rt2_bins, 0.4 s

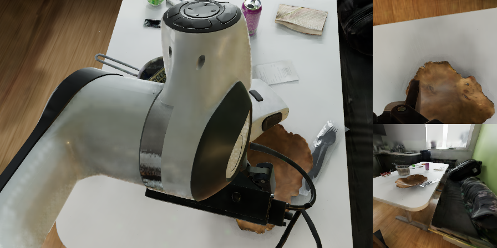R 327 44 385, -7 -21 -98, -25 95 -18, 88. Camera 133 -4 959, 42 26 -87, 53 -85 1

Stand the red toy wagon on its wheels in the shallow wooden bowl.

0 148 207 96 139 125 129 0
